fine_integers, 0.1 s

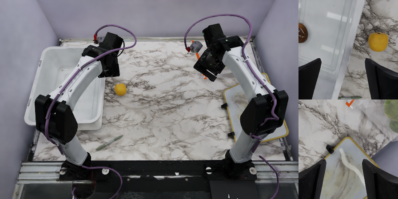R 373 -250 206, 38 -3 -92, 73 -60 33, 63. L 369 234 204, 53 34 -78, 27 -94 -23, 76. Camera -195 16 970, 50 2 -87, 0 -100 -2
37297,-24999,20625,25913,12915,4939,6297,36851,23436,20399,-26910,-2800,-8552,7553

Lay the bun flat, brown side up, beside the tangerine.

35955,-26049,22583,27447,8222,7720,6958,35913,28137,20564,-27738,2464,-7150,8278
